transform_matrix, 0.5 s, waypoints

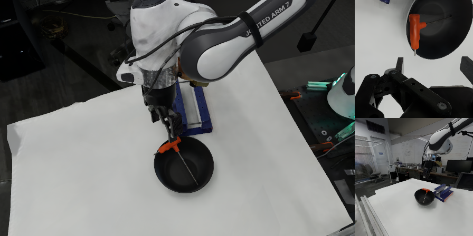R 689 68 177, 3 26 -97, -32 92 24, 84. Camera 745 427 840, -13 -50 -86, -97 25 0
matrix: -0.946 -0.322 0.028 0.689 -0.304 0.916 0.260 0.068 -0.110 0.238 -0.965 0.177; gripper: 0.084

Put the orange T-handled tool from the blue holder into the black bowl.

matrix: -0.952 -0.305 0.028 0.684 -0.289 0.924 0.251 0.065 -0.102 0.231 -0.968 0.186; gripper: 0.088
